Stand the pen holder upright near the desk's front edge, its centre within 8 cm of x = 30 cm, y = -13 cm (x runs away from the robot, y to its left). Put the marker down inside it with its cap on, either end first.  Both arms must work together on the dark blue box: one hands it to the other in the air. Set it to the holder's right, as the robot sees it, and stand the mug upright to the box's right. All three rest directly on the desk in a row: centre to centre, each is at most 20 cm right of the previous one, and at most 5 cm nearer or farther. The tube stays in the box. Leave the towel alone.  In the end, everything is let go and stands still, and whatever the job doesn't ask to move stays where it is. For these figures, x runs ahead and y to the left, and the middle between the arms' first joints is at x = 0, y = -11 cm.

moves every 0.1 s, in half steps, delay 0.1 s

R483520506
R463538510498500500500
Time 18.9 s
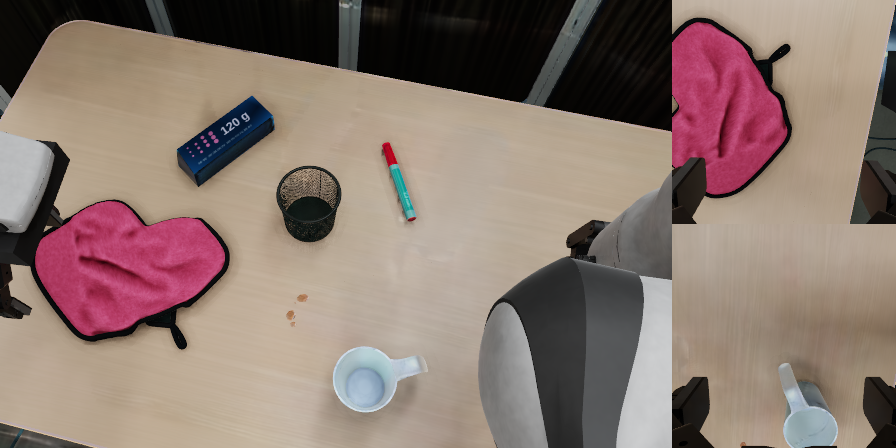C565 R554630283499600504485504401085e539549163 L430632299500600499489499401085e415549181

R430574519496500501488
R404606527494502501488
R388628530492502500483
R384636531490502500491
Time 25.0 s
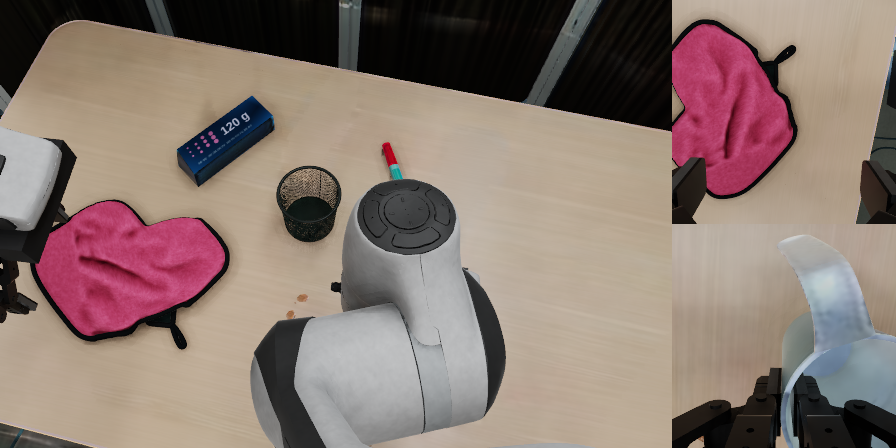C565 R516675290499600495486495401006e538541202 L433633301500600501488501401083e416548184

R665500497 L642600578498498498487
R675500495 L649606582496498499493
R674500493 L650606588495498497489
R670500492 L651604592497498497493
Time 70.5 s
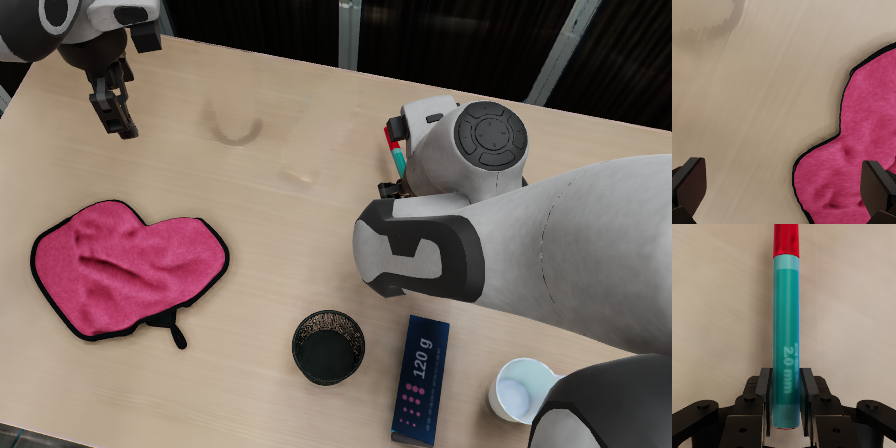C565 R531690352491594533596500526015e549558250 L435654362500600499521499402085e422548252

R499504504
R499504504
R499504504
R499504504
R499504504
R499504504
R499504504
R499504504
R499502504
R499502506
R499500506
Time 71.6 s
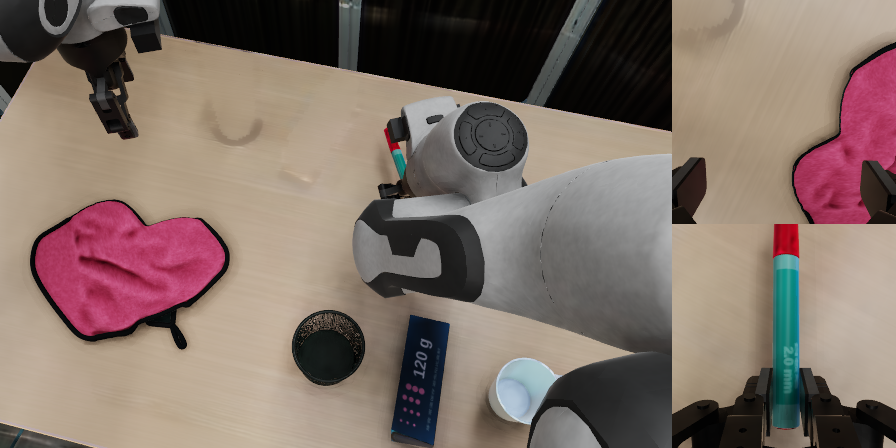C565 R531691352491594532596500526015e549558250 L435654362500600499521499402085e422548252

R499500506
R499500504
hold
hold
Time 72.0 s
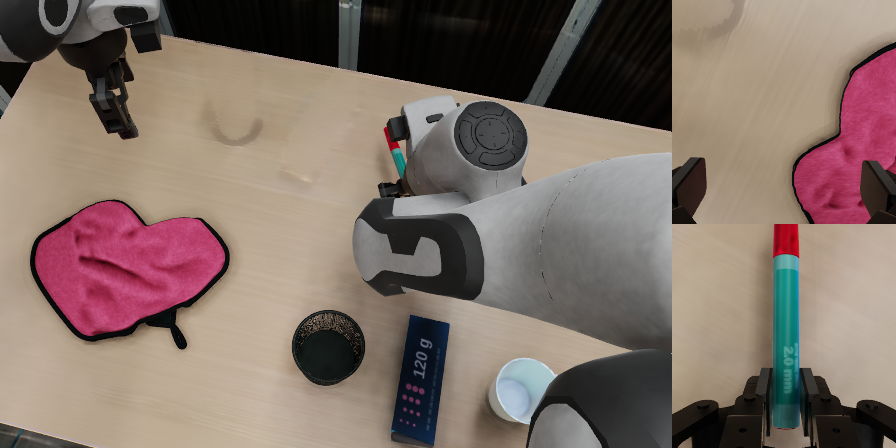C565 R531691352491594533596500527015e549558250 L435654362500600499521499402085e422548252

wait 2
R497470497498500500490
R497440495
R487400468483500496490
R484366438469498490490
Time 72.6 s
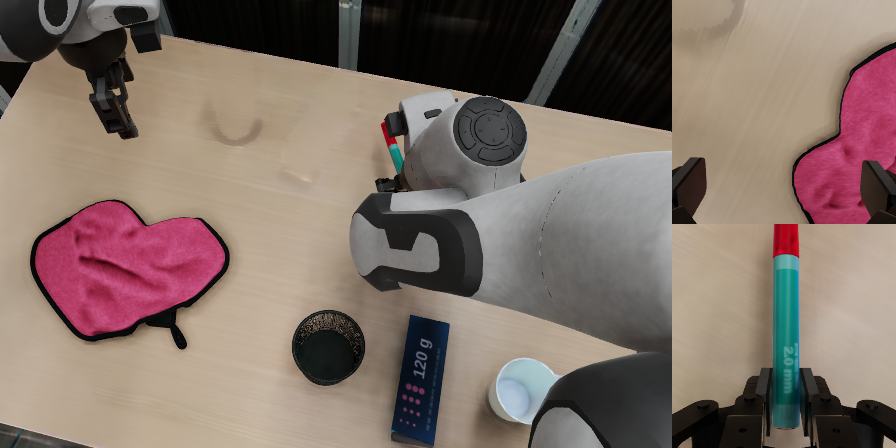C565 R529688353490594532596501527015e548557248 L435654362500600499521499402085e422548252

R472358398451498484490
R461362369442496480490
R455384348433498476490
R451406339427500475490
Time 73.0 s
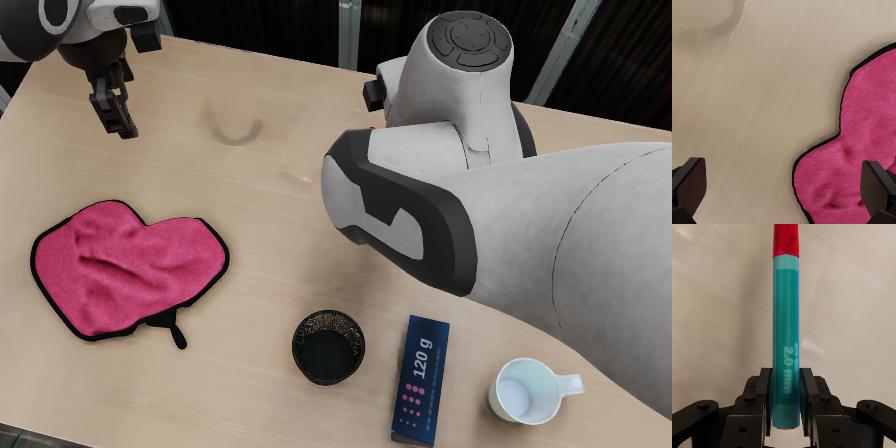C565 R523671341495599509595502531015e545550237 L435654362500600499521499402085e422548252

R451422339425502473490
R452428343424502471490
R453430349424502469490
R452430355425502467490
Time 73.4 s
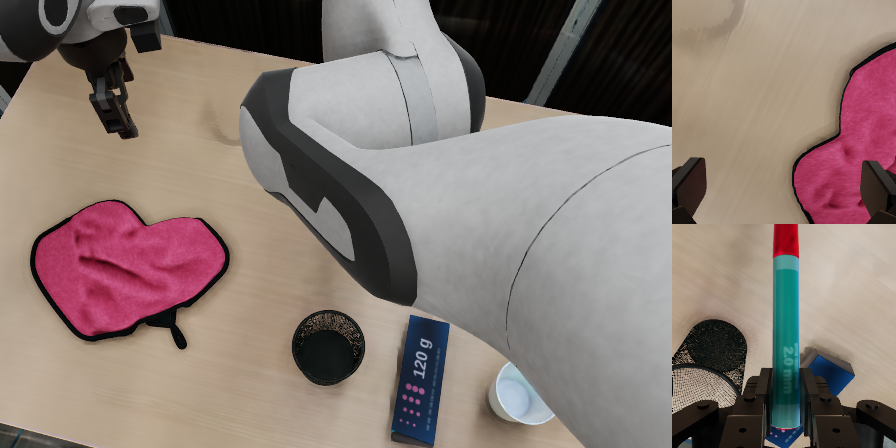C565 R512657314509594466594503534015e540547232 L435654362500600499521499402085e422548252

R452434365427502467490
R454438373429502466490
R460458392436502469490
R468474411445502471490
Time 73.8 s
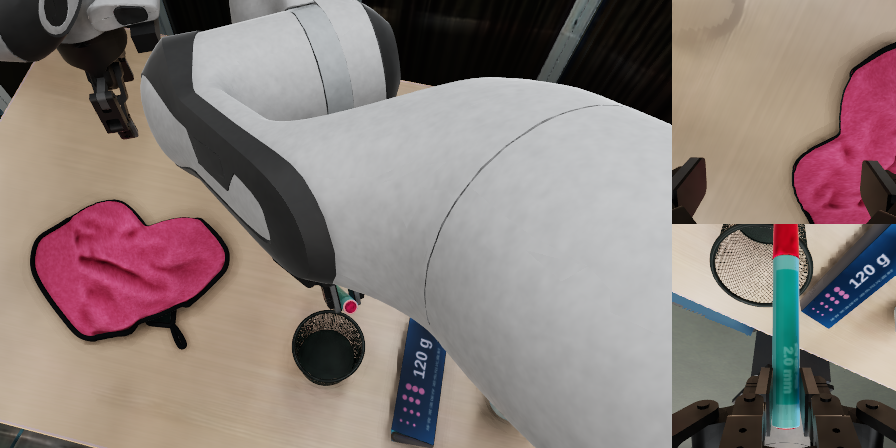C565 R504649295520577439593504536015e537550236 L435654362500600499521499402085e422548252

R482522447462504475490
R493560475475506479490
R501590496486506483490
R508608507493506485490
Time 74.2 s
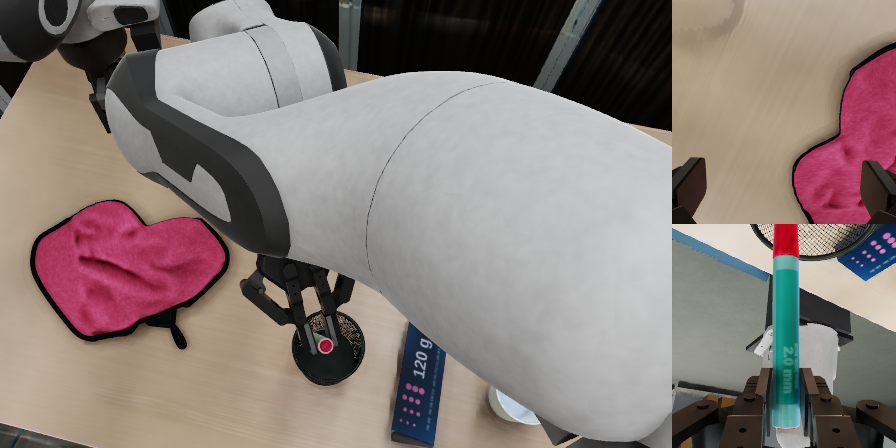C565 R499653286525562426593506536015e534555245 L435654362500600499521499402085e422548252

R510606516497504486490
R514596517501502485490
R516570517503500485490
R516548517505500485490
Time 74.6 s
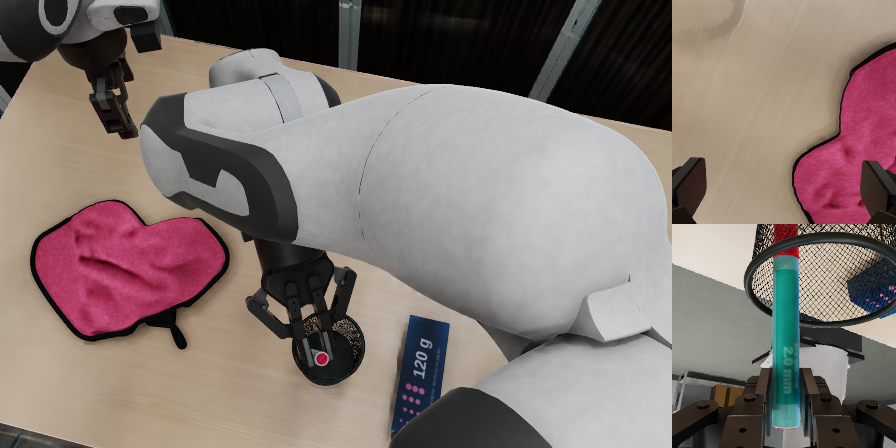C565 R498671286523559422594508534015e534563254 L435654362500600499521499402085e422548252

R516524515505500485490
R517510515507500484490
R519502512507498484490
R519500510507498484490
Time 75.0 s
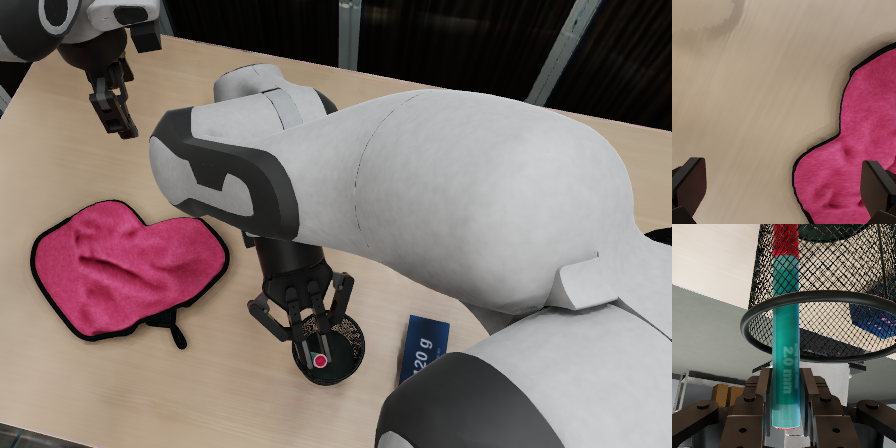C565 R497674286523558422594508533015e534566257 L435654362500600499521499402085e422548252

R521500510507498484535
R520500508507500484535
R522500507505500485534
R522500507505500485526
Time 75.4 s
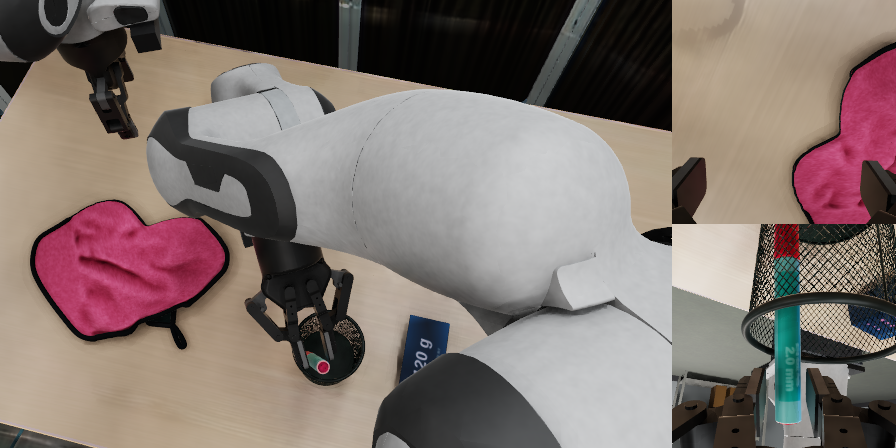C565 R497674287524559422594507534028e533566257 L435654362500600499521499402085e422548252

R514482517504500489518
R503466524502500491510
R490430541
R484400557
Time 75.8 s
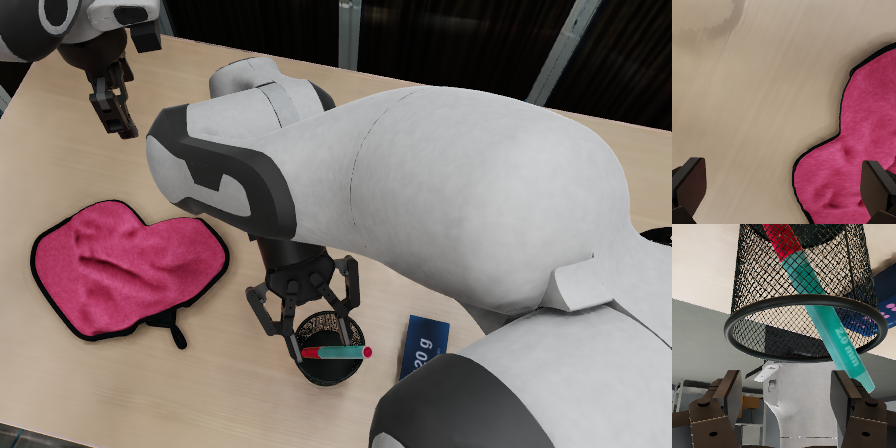C565 R499673290526560424594502534050e533566257 L435654362500600499521499402085e422548252

R483404555
R486418548
R492452528
R497478513
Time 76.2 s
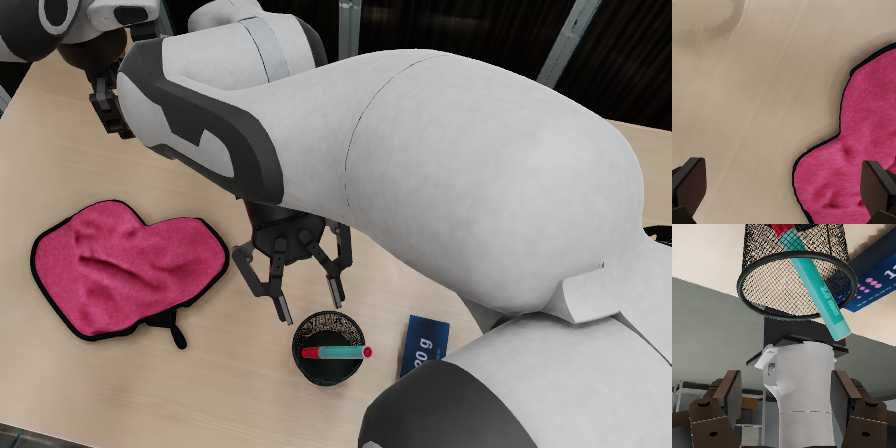C565 R496660297527561425594500534050e532566257 L435654362500600499521499402085e422548252

R500494502493500497500
R503498497493500497500
R503496497493500497500
R503494497
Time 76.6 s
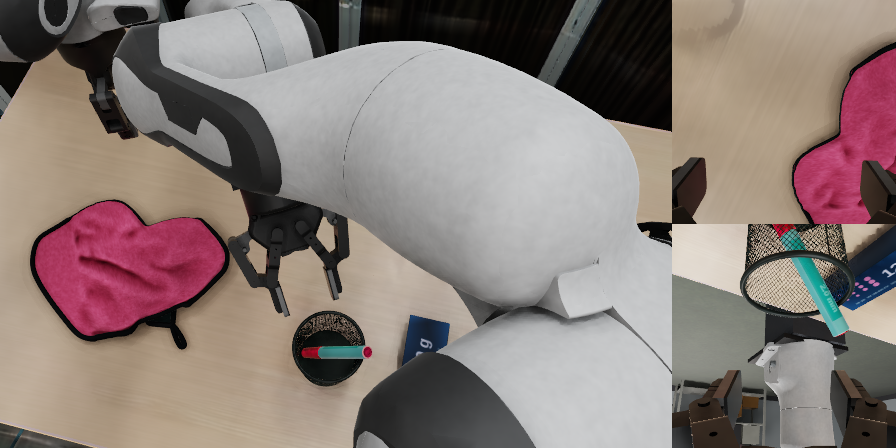C565 R496659299527560425594501534050e531567258 L435654362500600499521499402085e422548252

R504492499
R502494500
hold
hold
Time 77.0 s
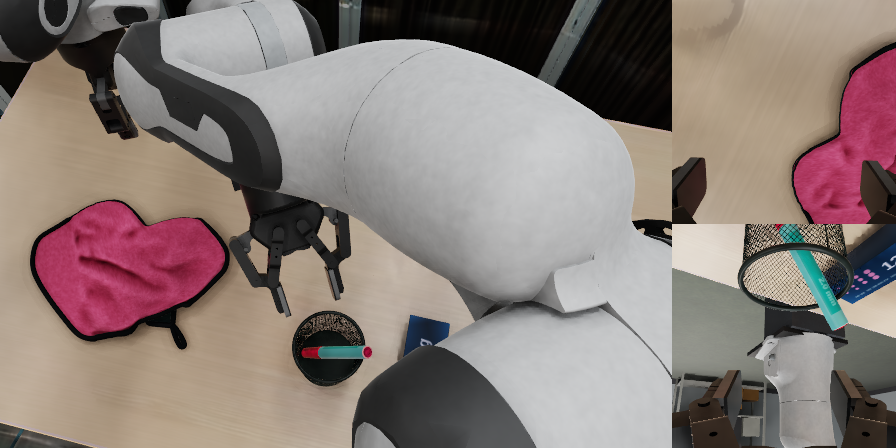C565 R496658298527558423594500534050e531568259 L435654362500600499521499402085e422548252

hold
hold
hold
hold
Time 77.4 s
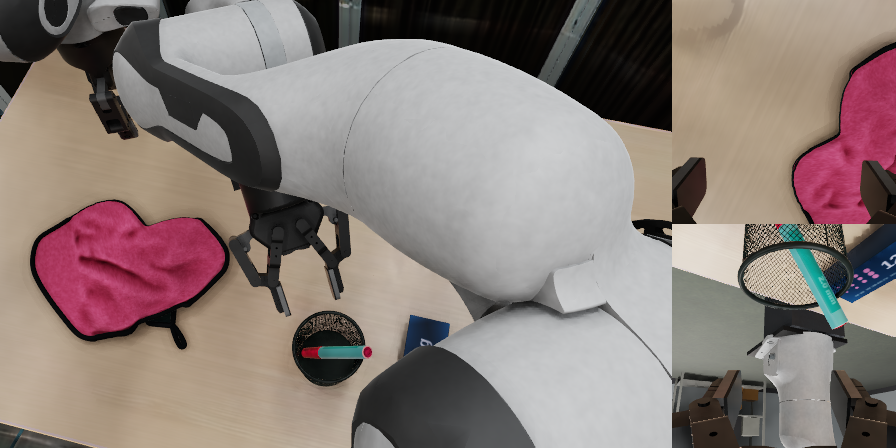C565 R496658298527558423594500534050e531568259 L435654362500600499521499402085e422548252

hold
hold
hold
hold
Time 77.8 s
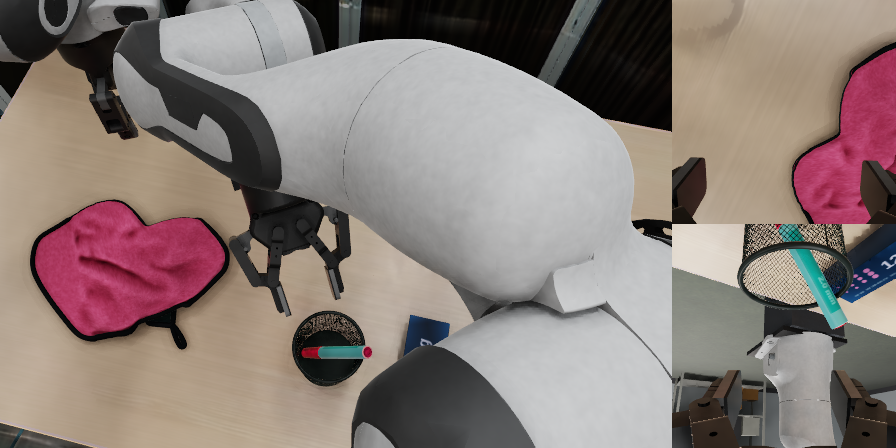C565 R496658298527558423594500534050e531568259 L435654362500600499521499402085e422548252

hold
hold
hold
hold
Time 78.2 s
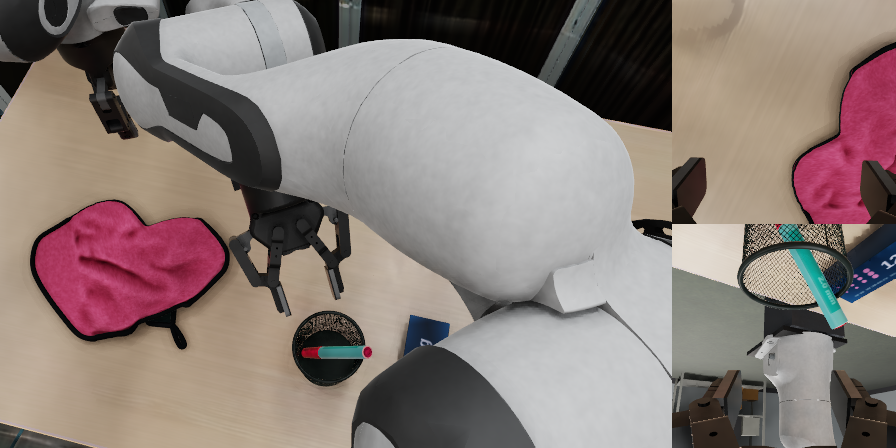C565 R496658298527558423594500534050e531568259 L435654362500600499521499402085e422548252

done
